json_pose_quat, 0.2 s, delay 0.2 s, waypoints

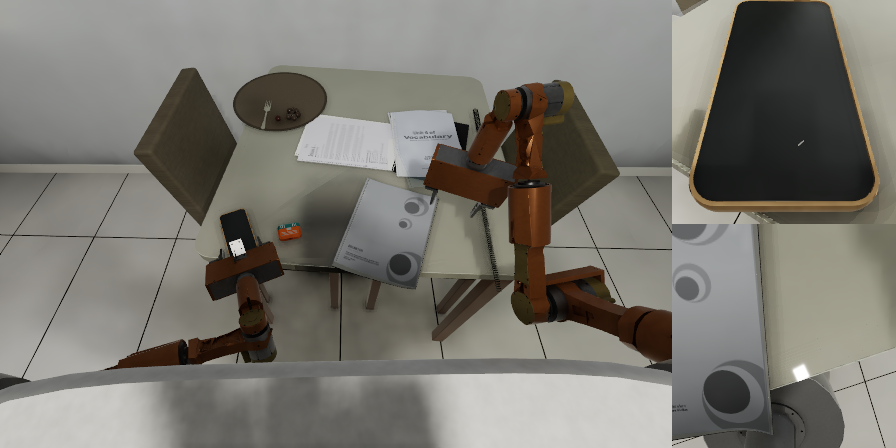R 503 -270 150, 8 -3 -100, -41 -91 0, 83. L 467 234 35, 80 32 -50, 37 -93 0, 84. Base. Head 0 56. Camera 75 3 736, 55 -1 -84, -2 -100 0
{"right": {"position": [0.503, -0.270, 0.150], "rotation": [0.008, 0.976, -0.211, 0.042], "gripper": 0.083}, "left": {"position": [0.467, 0.234, 0.035], "rotation": [0.092, -0.852, -0.163, -0.489], "gripper": 0.084}, "base": [0.000, 0.000, 0.000], "head": [0.000, 0.978]}

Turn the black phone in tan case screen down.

{"right": {"position": [0.503, -0.269, 0.149], "rotation": [0.009, 0.977, -0.210, 0.044]}, "left": {"position": [0.469, 0.234, 0.027]}, "base": [0.000, 0.000, -0.001]}
